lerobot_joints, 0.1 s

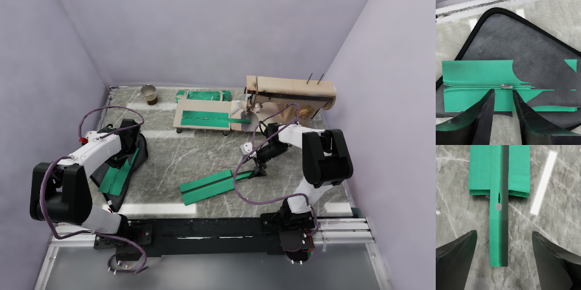R joints 4 97 49 -57 -54 -107, 215 -176 54, -20 80 -57, 97 24 1, 70. L joints -10 89 55 -55 -48 -82, 270 357 93, 17 72 -67, 96 -28 -6, 24. Camera -134 -8 861, 51 -7 -86, -9 -100 2
{"right_j1.pos": 3.6, "right_j2.pos": 97.3, "right_j3.pos": 49.2, "right_j4.pos": -56.9, "right_j5.pos": -53.9, "right_j6.pos": -107.4, "right_grip.pos": 80, "left_j1.pos": -10.3, "left_j2.pos": 88.8, "left_j3.pos": 54.9, "left_j4.pos": -54.7, "left_j5.pos": -48.2, "left_j6.pos": -82.0, "left_grip.pos": 27}

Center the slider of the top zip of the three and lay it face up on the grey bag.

{"right_j1.pos": 3.0, "right_j2.pos": 99.7, "right_j3.pos": 46.8, "right_j4.pos": -54.4, "right_j5.pos": -53.1, "right_j6.pos": -108.7, "right_grip.pos": 81, "left_j1.pos": -10.3, "left_j2.pos": 88.8, "left_j3.pos": 54.9, "left_j4.pos": -54.7, "left_j5.pos": -48.2, "left_j6.pos": -82.0, "left_grip.pos": 27}
